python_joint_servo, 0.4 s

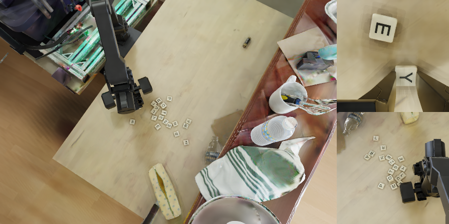R joints -48 101 60 -49 0 -12, 196 -220 13, 0 0 -100, -59 -81 0, 16. Camera 470 -387 905, -12 21 -97, 86 51 1
arm.servo_j([-0.841, 1.759, 1.047, -0.856, 0.003, -0.210])
arm.gripper.move(0.016)

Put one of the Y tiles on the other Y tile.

arm.servo_j([-0.813, 1.763, 1.154, -0.958, -0.006, -0.056])
arm.gripper.move(0.012)
